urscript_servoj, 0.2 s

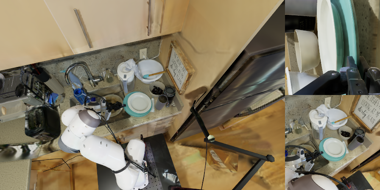R joints 58 43 -37 -121 -41 115 56, 486 -32 212, -2 -93 -36, 2 36 -93, 9. Camera -70 -39 1309, 49 -14 -86, -28 -96 0
servoj([1.0088, 0.7476, -0.6377, -2.1033, -0.7185, 2.0073, 0.9730])
rq_move(229)

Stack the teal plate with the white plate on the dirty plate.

servoj([1.0472, 0.6752, -0.6582, -2.1511, -0.7385, 1.9559, 0.9626])
rq_move(255)
